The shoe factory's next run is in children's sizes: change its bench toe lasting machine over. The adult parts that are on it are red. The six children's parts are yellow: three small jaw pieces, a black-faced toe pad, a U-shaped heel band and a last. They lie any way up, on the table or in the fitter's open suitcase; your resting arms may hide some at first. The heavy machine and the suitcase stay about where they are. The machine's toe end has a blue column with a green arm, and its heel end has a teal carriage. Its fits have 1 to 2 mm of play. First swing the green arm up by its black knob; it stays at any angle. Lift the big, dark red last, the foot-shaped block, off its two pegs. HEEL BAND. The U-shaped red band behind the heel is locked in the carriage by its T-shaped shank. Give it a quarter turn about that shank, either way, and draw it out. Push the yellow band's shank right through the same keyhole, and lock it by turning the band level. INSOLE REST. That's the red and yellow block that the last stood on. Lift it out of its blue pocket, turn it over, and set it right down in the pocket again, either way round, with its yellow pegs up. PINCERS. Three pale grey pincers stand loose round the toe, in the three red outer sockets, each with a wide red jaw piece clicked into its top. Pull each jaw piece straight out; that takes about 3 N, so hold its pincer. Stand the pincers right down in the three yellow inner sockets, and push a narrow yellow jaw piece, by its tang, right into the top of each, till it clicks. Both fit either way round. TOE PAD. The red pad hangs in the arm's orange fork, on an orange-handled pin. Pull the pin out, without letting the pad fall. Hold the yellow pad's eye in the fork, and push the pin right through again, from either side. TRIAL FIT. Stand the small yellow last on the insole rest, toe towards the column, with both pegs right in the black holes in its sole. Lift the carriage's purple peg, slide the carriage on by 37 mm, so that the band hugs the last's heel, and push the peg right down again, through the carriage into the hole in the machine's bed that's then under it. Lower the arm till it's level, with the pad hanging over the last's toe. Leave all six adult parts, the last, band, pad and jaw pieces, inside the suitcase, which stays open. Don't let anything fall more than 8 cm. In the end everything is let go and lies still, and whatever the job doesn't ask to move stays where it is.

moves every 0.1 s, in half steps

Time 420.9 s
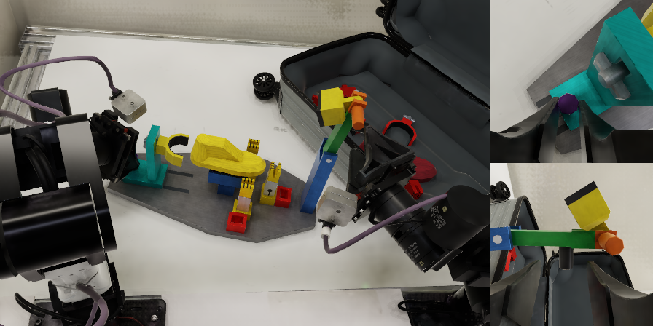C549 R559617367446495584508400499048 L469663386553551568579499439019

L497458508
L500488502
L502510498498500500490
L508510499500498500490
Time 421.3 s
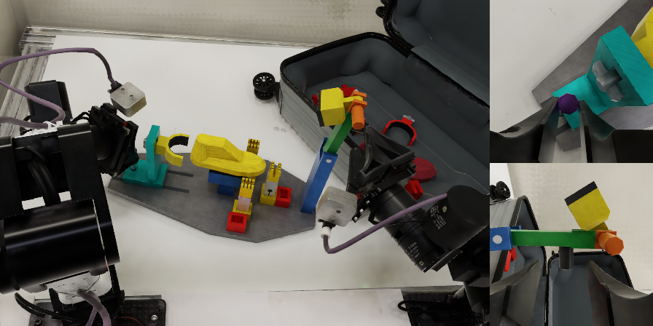C549 R559617367446495584508400499048 L469660387553550569579500439019

L514506500502496500490
L522506499
L528504498
L536506497
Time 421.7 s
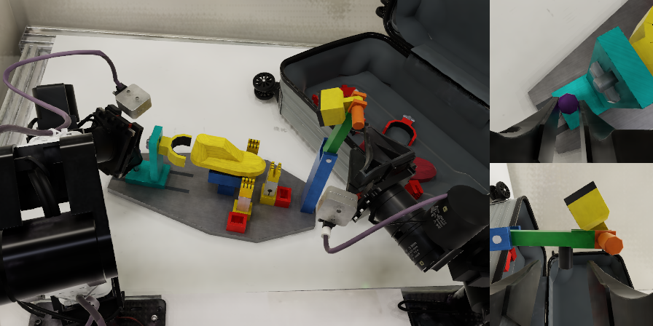C549 R559617367446495584508400499048 L471660386551550570580501440019

L536508497498500498490
L536510495
L533514494496502497490
L524514495
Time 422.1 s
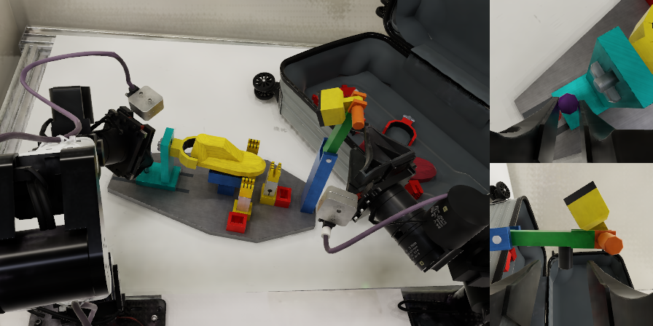C549 R559617367446495584508400499048 L476660386553551568579500439019

L516512496
L508514497
L508514497
L508514497
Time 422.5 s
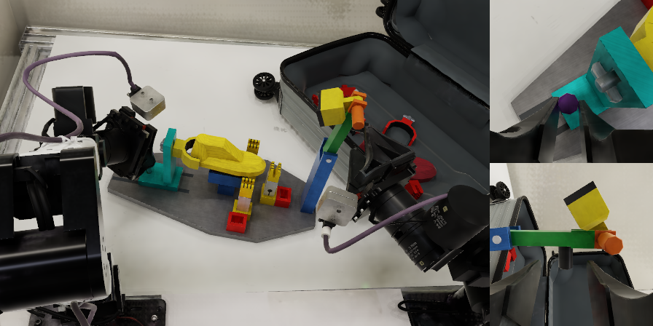C549 R559617367446495584508400499048 L477660386553551568579499439019

L508512497
L504512497
L502512498
L502510498
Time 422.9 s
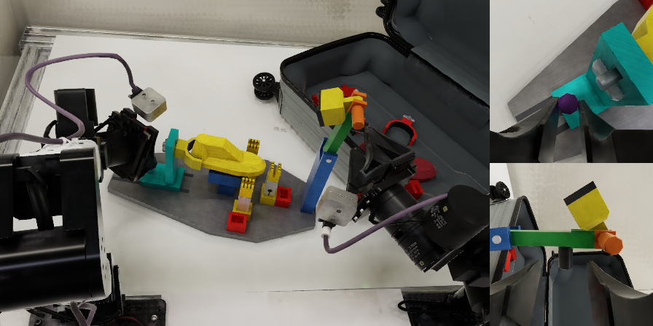C549 R559617367446495584508400499048 L478661385553550568579499439019

L500508500
hold
hold
hold
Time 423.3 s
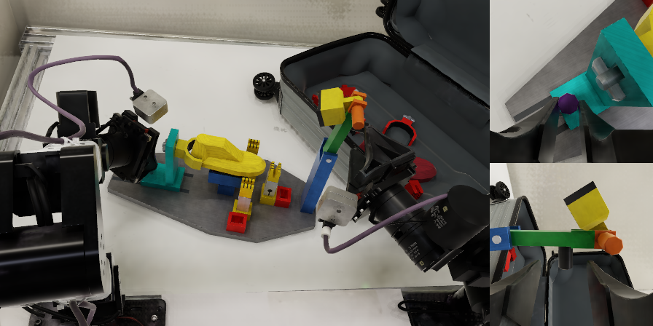C549 R559617367446495584508400499048 L478662385553551568579499439019

hold
hold
L502498500
L506498499500502500490
L506498499
L506498499
L506498499
L506498499
L504498499
L504498499
L504498497
L506498497
L504498499
L504498499
L504498499
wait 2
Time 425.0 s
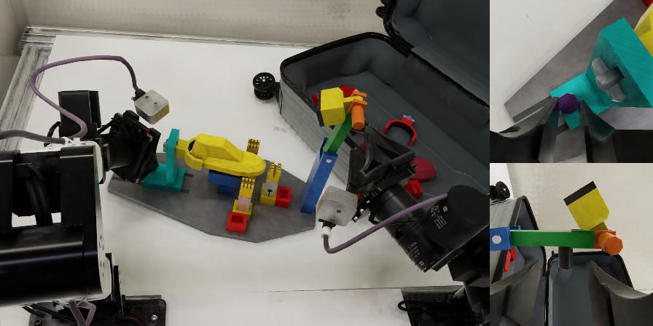C549 R559617367446495584508400499048 L478662385553551567579499439019

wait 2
L501510496496502499490
L503522494492502497490
L503528492488502498490
L503532490485502496490
L503528490488500498490
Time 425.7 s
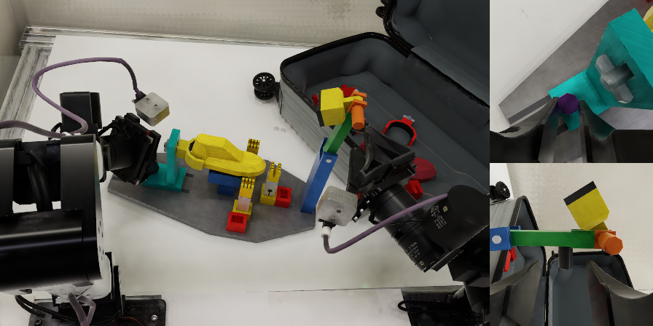C549 R559617367446495584508400499048 L478664385554553566579497438019

L502526488488500498490
L500516488492500497490
L501506490494500499490
L501506490
L501508490
L501508490
L501508490
L501508490
L501508490
L501508490
L501506490
L501506490
L501506490
L501506492
L501506492
L501504494
L501504494
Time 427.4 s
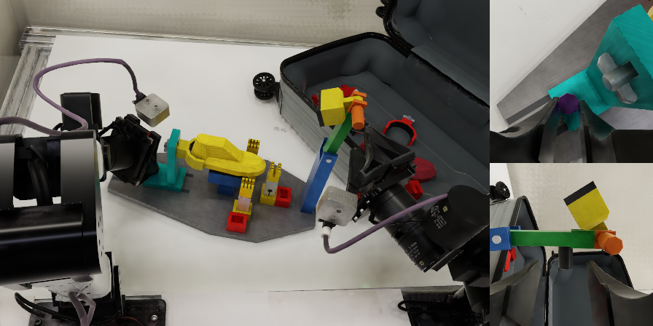C549 R559617367446495584508400499048 L479665385554553565578496438018

L501504494
L501504494
L501504494
L501504494
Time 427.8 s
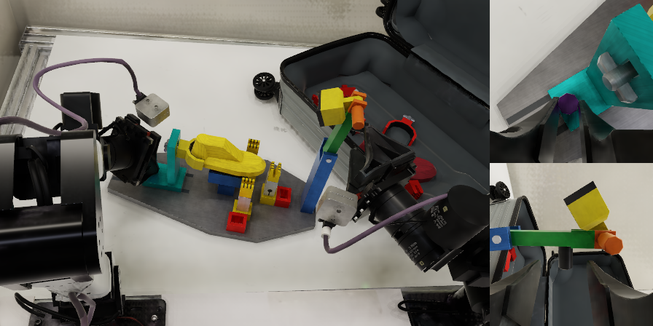C549 R559617367446495584508400499048 L479665385554553565578496438018

L501504494
L501504494
L501504496
L501504496
R497498506500498500500 L500502498498500498523
R496498513500494500500 L500500500498500498523
R497498521 L498488488497506496521
R497498525500494500500 L490466497508510499500
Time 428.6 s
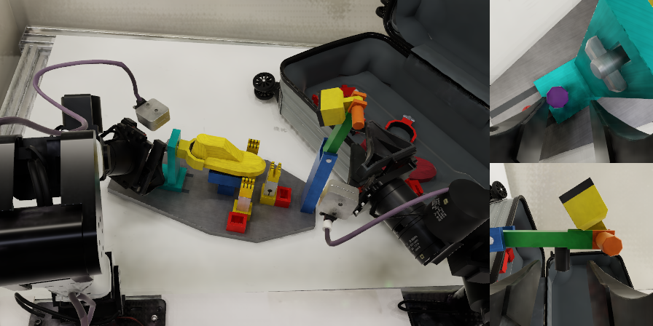C549 R560615369446494584509400498048 L480667381557557560577488438041

R495502525500494500494 L483454490512510500500
R495506527498494498494 L474450489517510504500
R495494525498496502491 L464446499523506509500
R495482525499500506495 L456448506526504513500
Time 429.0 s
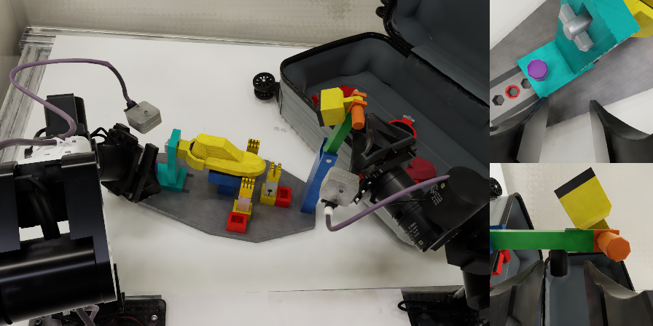C549 R561615374446493584509400498041 L479663374561556556575481437041

R496494513499498504500 L459454509524502513500
R495508505496498501500 L461460511520502514500
R494508499 L463452513520502514509
R494508499 L463440513520502515509
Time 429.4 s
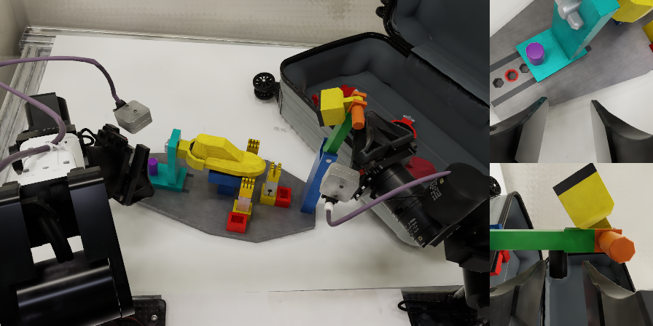C549 R561615375447493584509400498038 L477660370561556555575478438042

R494506499 L460430517522500517514
R494506499 L456424522525500519508
R494506499 L456436530527498521508
R496504499 L453448539527496521500
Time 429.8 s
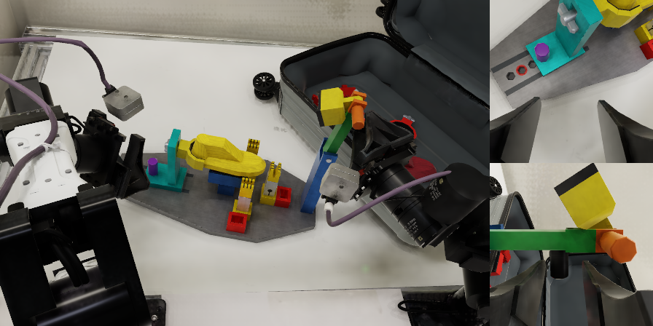C549 R561616375447494584509400498038 L474650368560556557577481439058

R496504499498498500462 L461466539527498521500
R496502499500498500462 L463474541525500519500
R496500501500500500475 L465476543525500519500
R498498500500500500484 L465476543527500521500
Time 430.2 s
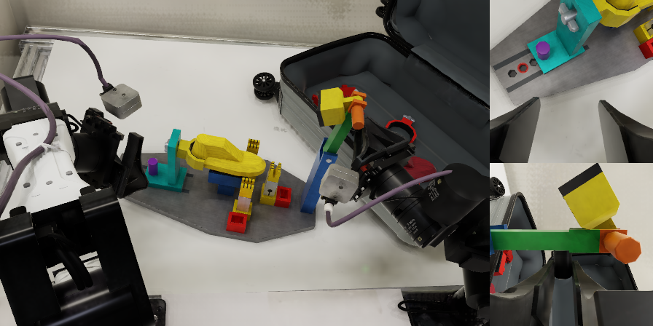C549 R561616375446495584509400499017 L473649367559556558577480440059

R498496500500500500484 L466476545527500521500
R500494500500500502484 L466478545527500521500
R492496501502500488490 L467478543525500519500
R486496502503500473490 L471482540522500517500
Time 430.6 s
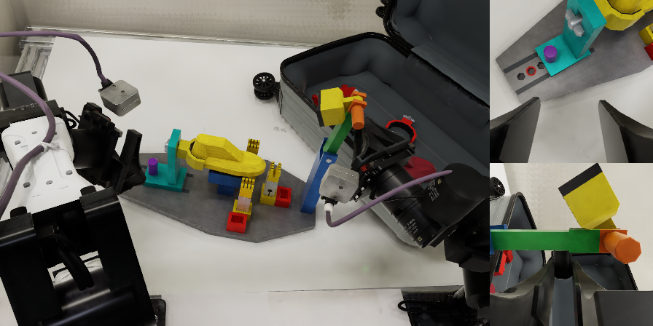C549 R561616375446495584508400499017 L472648369558556560578486438059

R478498501501498460490 L476488531518500514500
R473500497499498448490 L483494524513500510500
R474508501496502438490 L486498516507498507500
R478514505495506432490 L491500511505498505500
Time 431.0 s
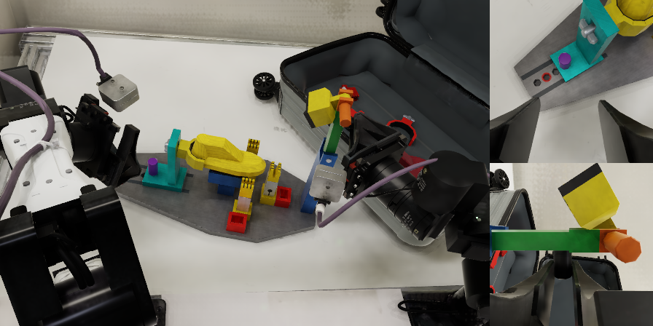C549 R557615376447506584489401501017 L470646372556554563578493437059

R478512505497506430490 L495502505
R478512503497504428490
R476514501496502426490 L502504498
R476514501496502424490 L503504496
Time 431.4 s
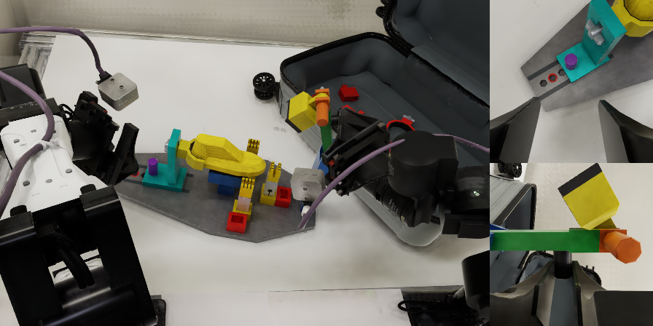C549 R552615377452524584462408504017 L469646373554554564578496438059

R478516501496502424490 L503504496
R478520501496500422490 L503502496
R478524501494500420490 L503502496
R480526501493498418490 L503502496
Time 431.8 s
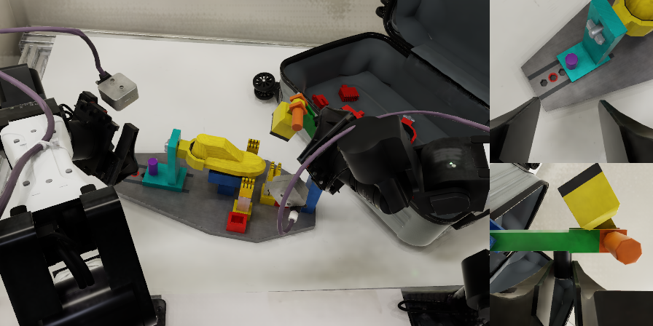C549 R546617377464542583433426508017 L468646373554554565578496438059

R482528500493498418490 L503502496
R484528498493498418490 L503502496
R486528498493498418490 L503502496
R486528498493498416490 L501504496
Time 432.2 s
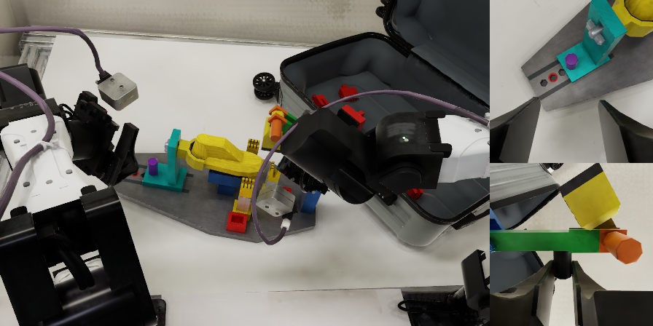C549 R540621378481556581412455511017 L468646373554554565578496438059

R486528498494496420490 L501504496
R486526498494496424490 L501504496
R486520498496496440490 L503504496
R486516498497496450490 L503504496
